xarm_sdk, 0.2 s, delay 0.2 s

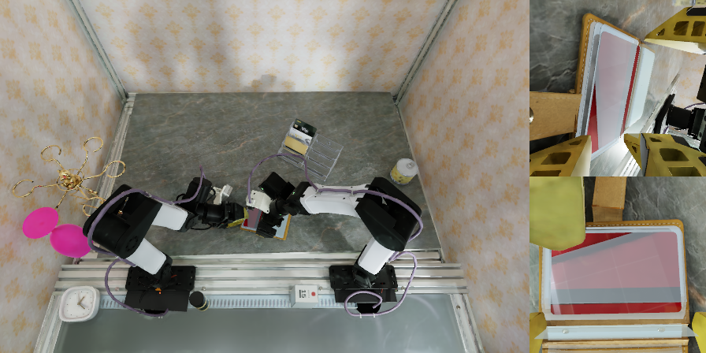R 194 -6 20, 12 41 -90, 96 -27 1, 92. L 183 59 32, 6 -87 -50, 4 -50 87, 27. Camera -189 15 960, 49 -2 -87, -1 -100 2
right.set_servo_cartesian([194.0, -5.7, 19.7, 179.5, -25.2, 74.4])
right.set_gripper_position(845)
left.set_servo_cartesian([182.9, 58.6, 31.5, 119.8, 0.1, 4.2])
left.set_gripper_position(247)

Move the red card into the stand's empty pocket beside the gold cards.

right.set_servo_cartesian([191.9, -6.2, 20.1, 179.6, -24.7, 74.5])
right.set_gripper_position(736)
left.set_servo_cartesian([182.0, 59.6, 29.6, 120.1, 0.6, 4.3])
left.set_gripper_position(256)
